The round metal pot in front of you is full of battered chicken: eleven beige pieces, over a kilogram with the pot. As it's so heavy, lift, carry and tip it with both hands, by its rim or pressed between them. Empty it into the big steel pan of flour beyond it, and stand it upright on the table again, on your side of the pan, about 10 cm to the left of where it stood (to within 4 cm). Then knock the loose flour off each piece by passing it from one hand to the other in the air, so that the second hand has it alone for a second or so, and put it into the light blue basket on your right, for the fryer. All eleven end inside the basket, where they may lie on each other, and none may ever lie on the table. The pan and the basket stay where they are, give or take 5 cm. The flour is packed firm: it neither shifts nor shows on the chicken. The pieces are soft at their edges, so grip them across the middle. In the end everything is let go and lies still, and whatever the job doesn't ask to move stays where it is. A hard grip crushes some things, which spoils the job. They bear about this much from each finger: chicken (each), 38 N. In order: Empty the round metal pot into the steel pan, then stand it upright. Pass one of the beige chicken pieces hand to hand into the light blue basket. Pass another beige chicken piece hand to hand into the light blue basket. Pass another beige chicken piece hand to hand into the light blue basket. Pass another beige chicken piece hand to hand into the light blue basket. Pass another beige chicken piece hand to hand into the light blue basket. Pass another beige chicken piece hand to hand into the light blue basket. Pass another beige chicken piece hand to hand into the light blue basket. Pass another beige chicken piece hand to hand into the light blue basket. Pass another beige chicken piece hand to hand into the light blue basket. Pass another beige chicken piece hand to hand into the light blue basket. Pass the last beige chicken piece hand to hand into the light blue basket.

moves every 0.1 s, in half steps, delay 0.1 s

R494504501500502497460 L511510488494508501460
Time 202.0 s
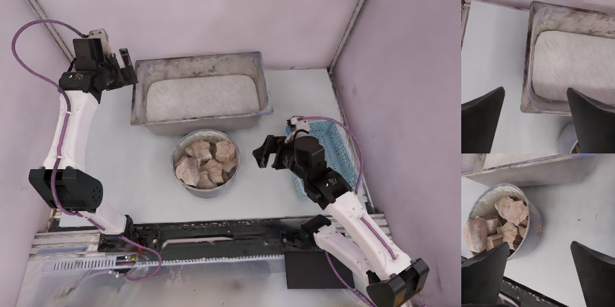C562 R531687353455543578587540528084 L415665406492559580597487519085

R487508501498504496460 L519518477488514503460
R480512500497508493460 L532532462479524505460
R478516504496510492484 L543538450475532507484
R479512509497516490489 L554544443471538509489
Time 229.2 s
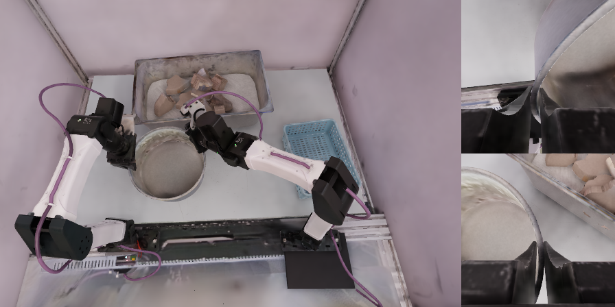C562 R471691366436550559571507570008 L426697342508598520600493498008

R533514551504516495493 L527512561516504484493
R533514551504516495493 L529510563516504484493
R533518551504516495493 L529514563516504484493
R533518551502516497493 L527514561515504486493
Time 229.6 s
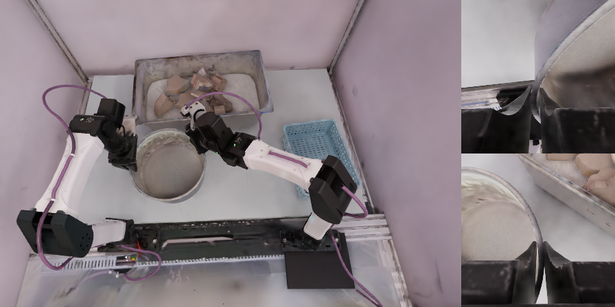C562 R471693366437551558571508570008 L426699342508598518600492498008

R533516551504514495493 L527514561516502484493
R531512552505514496493 L526510563518502486493
R531508552505514496493 L526506563518502486493
R531504552507514497493 L526504563519502487493
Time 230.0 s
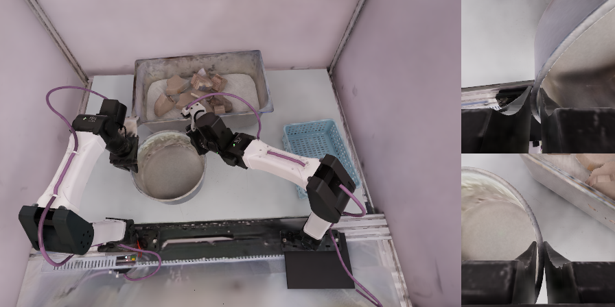C562 R471696366437553557571510570008 L426700342508598516600492498008

R531502552508514496493 L526502563521502485493
R531500549508514496493 L524500562521502485493
R531500549508514496493 L526500563521502485493
R531498549510514497493 L526500560521502485493
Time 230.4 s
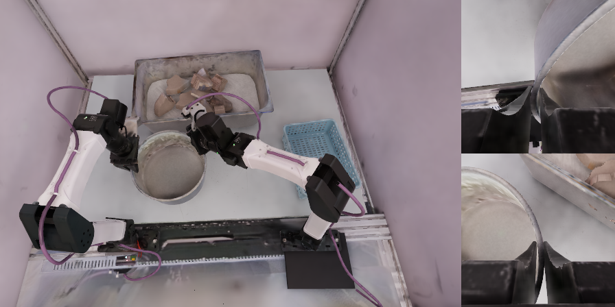C562 R471696367437553557571510569008 L426701343509598515600491498008

R527496544510514497493 L522496555521500488493
R521494535508512499493 L516492543519500491493
R514496525506510499493 L509490531516498494493
R512498518504510498493 L508492520511498495493
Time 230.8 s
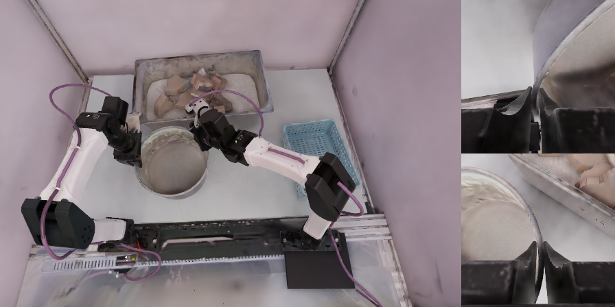C562 R474696371439552559573508568008 L428702348513597521599488495008

R509500511501508498493 L506494512508498496494
R505502506501506498493 L505494506
R505504504 L504494501
R503504502 L504496498
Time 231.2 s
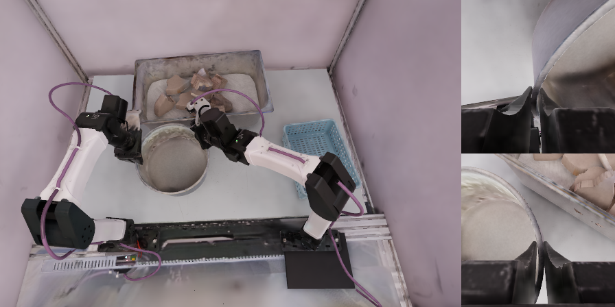C562 R474695372440551561574507567008 L429701350514596524599487495007

R504504501 L505496496
R504504501 L504496495
R503504500 L504496495
R503504500 L504496495
R503504500 L504496495
R503506500 L502498497
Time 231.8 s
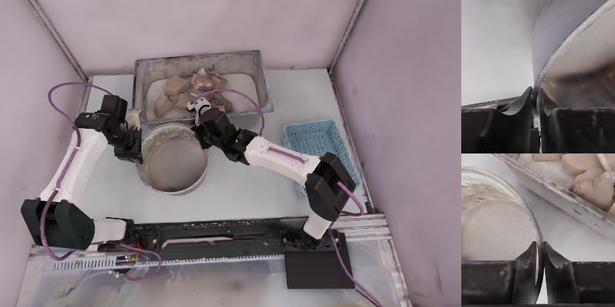C562 R474695372440551561574507567008 L429701350514596525599487495007

R503506500 L502500497
R503506500
R503506500
R503506500
R503506500
R501504498
R501506498
R501504498
R501504498
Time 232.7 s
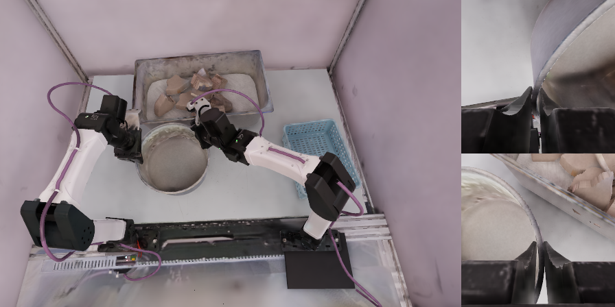C562 R474695372440551562575507566008 L429701350514596525599486495007

R501504498
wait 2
R502514494 L499514494
R501526491 L500526490
R501542486 L501542486
R501546486 L498548486
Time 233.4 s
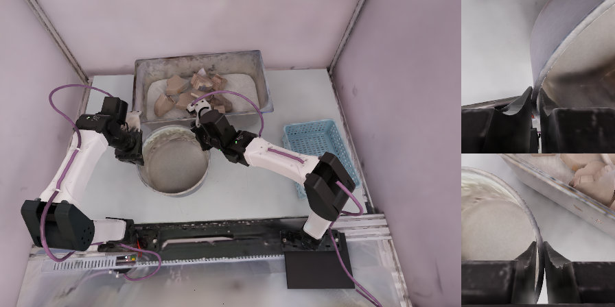C562 R475698371441553561575508566008 L429703349515596523599485496007

R499542492 L497546493
R500538497506500502493 L496544499506500505494
R498528506506502502493 L496536509506500505494
R499522512 L497528515505502504494
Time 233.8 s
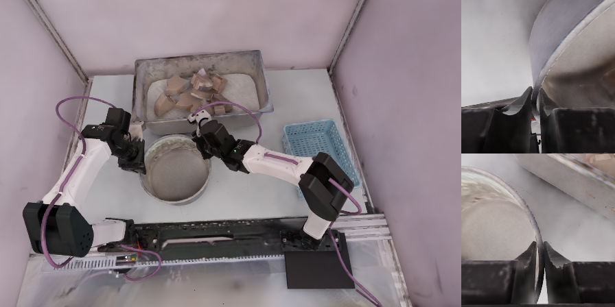C562 R475707367441555560574508566008 L430711345516597520599484497007

R499520519499502502493 L494522523499502504494
R498518523493500503493 L493522527495502504494
R497518525490500503492 L493524530490502503494
R495510524489498505492 L494518533492502501494
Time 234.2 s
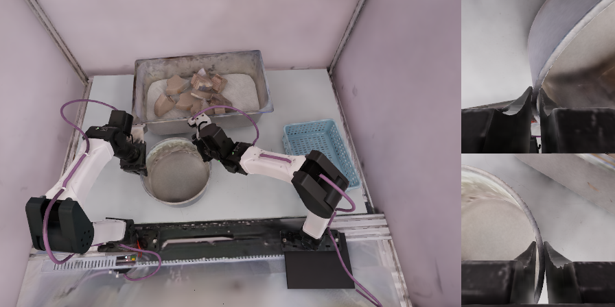C562 R475713368443557559576508565009 L430715345516597517599484498007

R492500524491498506492 L491510533495502504494
R492496519493498507492 L490508527
R490498517493498507492 L490510525498502503494
R490502517490498507492 L488510523495502504494
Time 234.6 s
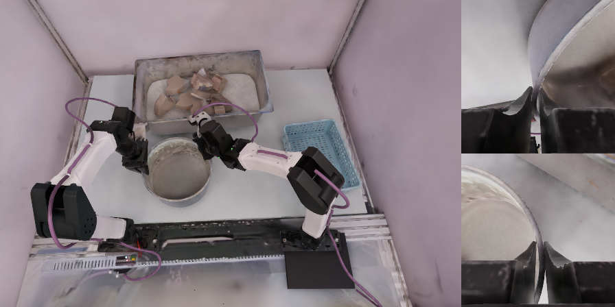C562 R476715370444560557576510564009 L430716347517598512598483499007

R489506519488498506492 L487514525492502504494
R488506516488498506492 L488512523494502505494
R489504509490496507492 L489512515494502505494
R492504504490498507527 L488512506495502504530
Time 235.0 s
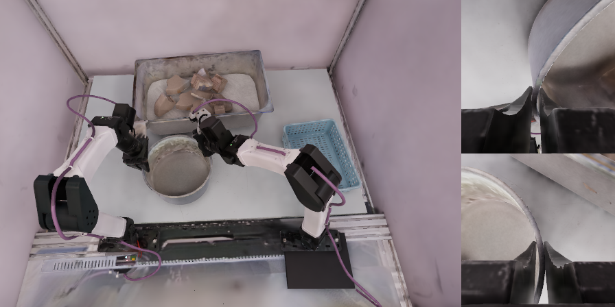C562 R475715373445561556576511564009 L430717350518598511598482499007

R493504500490496507527 L488512503496502505530
R491504499491496506524 L488512503495502506526
R493484500496494509500 L471514506496502516500
R489468502500494510500 L466514505498500520500
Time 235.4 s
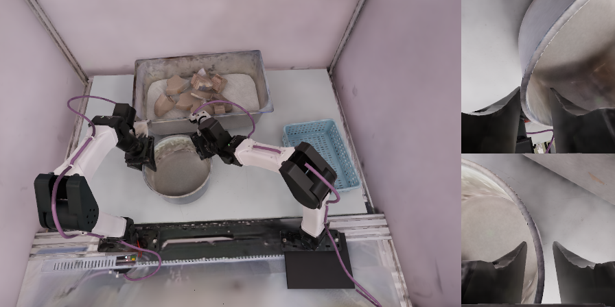C562 R475720372446565554577513562035 L433716350525596509597475498035

R492468504503494510500 L466510505500500520500
R494468508504496508500 L468504504502498518500
R495472506505498506500 L472502505503498517500
R495472506506500505500 L479500505501498513500
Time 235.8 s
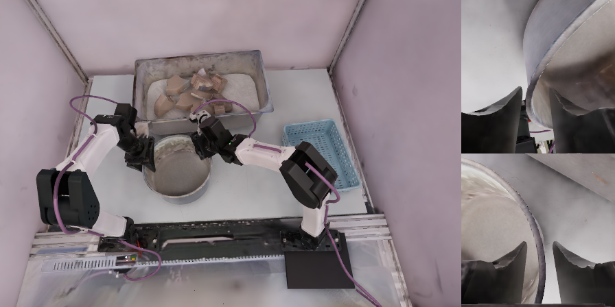C562 R475720372444565551576516563035 L432718350521597507598479497035

R495476504505500504500 L486500502501498508500
R498482503 L493500500
R499490502 L497502498
hold
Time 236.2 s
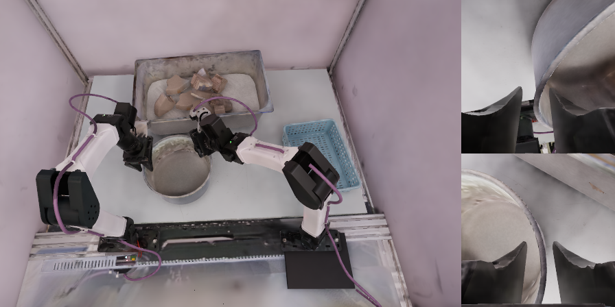C562 R474716373442562552575517564035 L429718351516598509599484497035

R501506498 L501502496
R501506498 L502502497
R501506498 L502502497
R501506498 L502502497
R501506498 L502502497
R501506498 L502502497
R503506500 L502502497
R501506498
R501506498 L502500497
R510480490 L499474494
R520456482 L497446493
R533420472 L493406493
R539388466 L491374499
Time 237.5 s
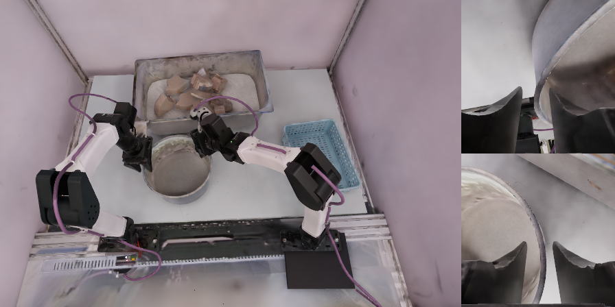C562 R476714372442563552575516564035 L429715350516598507599484498035

R541386478504502501500 L494374508508502499500
R541402490 L497392508508504499500
R544444517502506494500 L506428522513506499500
R548480539500508490500 L512452541519508501500
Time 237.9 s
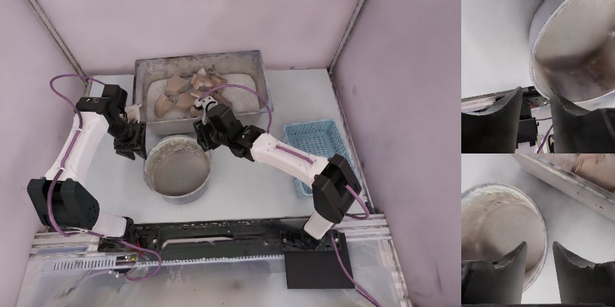C562 R480695369440558555575517564035 L429698353517598513599484497035

R549496555500510490540 L520468561526510502540
R543496560501510491540 L525472578532512501540
R536494563505508494538 L529472593536512501538
R530498564505508494511 L528468601540510502511
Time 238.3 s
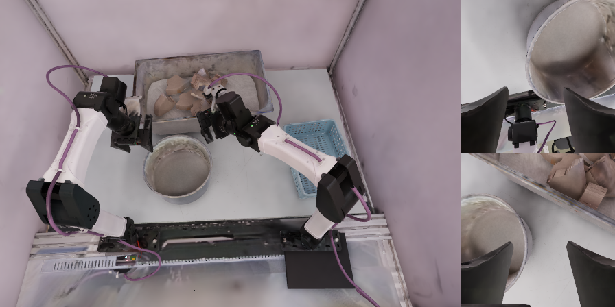C562 R487689377445558560579513560075 L431693358518596521598483493075

R532504565503508492507 L527466606545510503507
R531504567503508492500 L525464609546510504500
R530502568503508492500 L525464609548510502500
R531500567503508492500 L526460615549510503500
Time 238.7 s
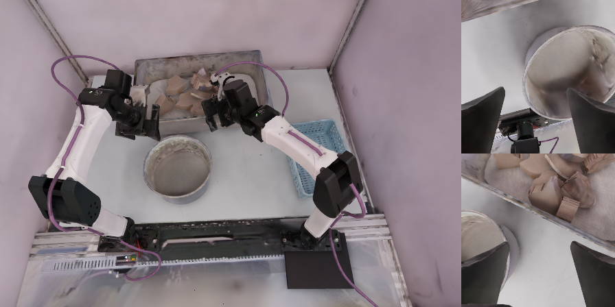C562 R493686389449556566583509556084 L435691370520591536598485485084

R531502567503508492500 L527460616549510503500
R531502567502508494500 L527456616549510503500
R533504568502508494500 L529452617552510503500
R531504569502508494500 L529450617552510503500
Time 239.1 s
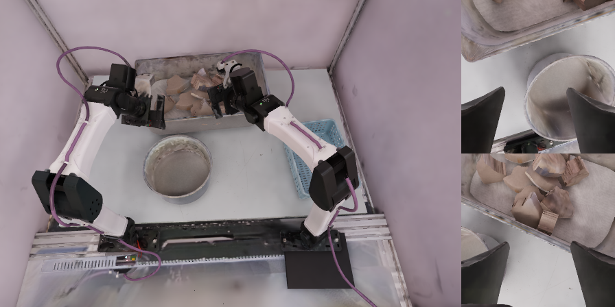C562 R498682398453554570585506552084 L438689380521586547597487480084

R533504568502508494500 L529448617552510503500
R529506563502506494500 L528448611550508502500
R520510547499504494500 L523450595543506502500
R516514539499504494500 L520450586540506502500
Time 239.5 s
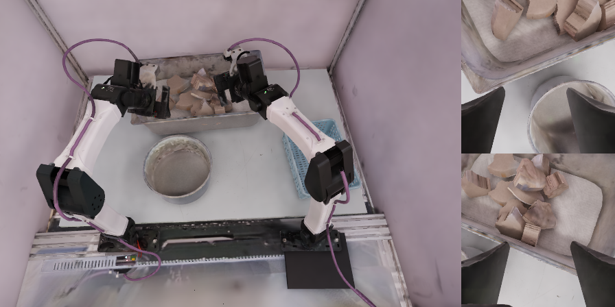C562 R503679408457551574588503548084 L442687391524577559596491474084

R513516534498504496500 L518452577538506502500
R511516533 L519454573536504501500
R512518531498504496500 L518456567533504502500
R512518528 L516456561530504502500
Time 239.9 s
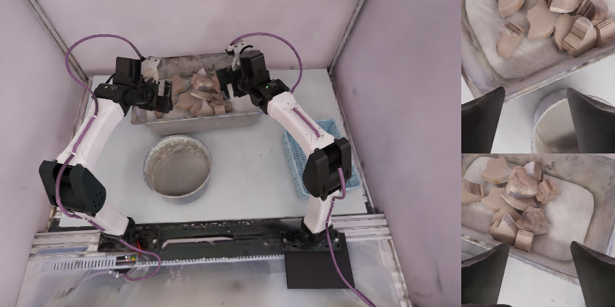C562 R505677413459550576589502546084 L444684398526571566595493470084

R508522520 L513462551526502502500
R505520521 L511462550525502503500
R506520522497502498500 L513462551526502502500
R507520525 L514462552526502502500
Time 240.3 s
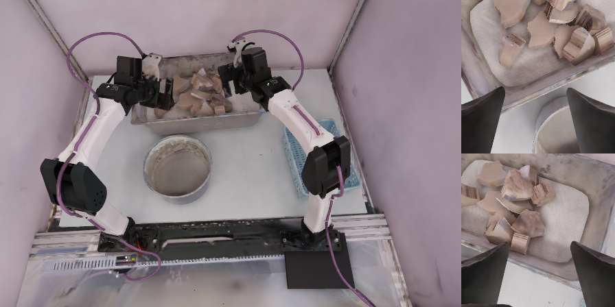C562 R506677414460550577589501546084 L445684400526568568595495469084

R506522522497504498500 L514462549524502500500
R504522518 L513464544522502501500
R501524513 L509464539520500502500
R500522510 L509464536519500501500
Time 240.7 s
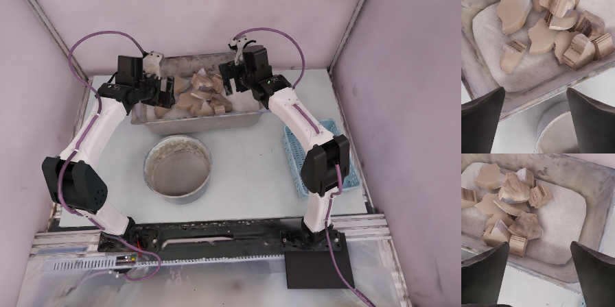C562 R507677416461549577589501545084 L445683402527566570595496468084

R500522510 L508464533519500501500
R500522510 L508464533519500501500
R501516506 L508464533519500501500
R503506502 L506468529516500502500
